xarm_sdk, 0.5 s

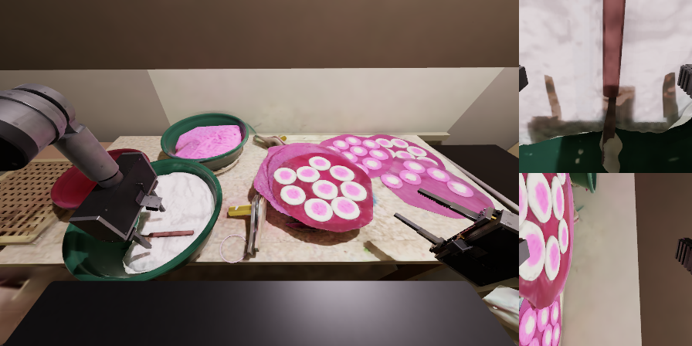R 371 -366 192, 78 62 -3, 2 1 100, 91. L 349 267 140, 1 0 -100, -100 -7 -1, 92. Base. Head 0 45. Camera 143 -1 537, 70 0 -71, 0 -100 0
right.set_servo_cartesian([371.1, -365.5, 191.6, 91.5, -0.4, 128.5])
right.set_gripper_position(843)
left.set_servo_cartesian([349.0, 267.4, 140.0, -179.7, 0.0, -86.2])
left.set_gripper_position(850)
base.move(0.0, 0.0, 0.0)
head.move(0.0, 44.9)

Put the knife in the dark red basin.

right.set_servo_cartesian([371.1, -365.4, 191.7, 91.4, -0.5, 128.6])
right.set_gripper_position(849)
left.set_servo_cartesian([346.9, 266.7, 138.5, -179.9, 0.2, -86.4])
left.set_gripper_position(487)
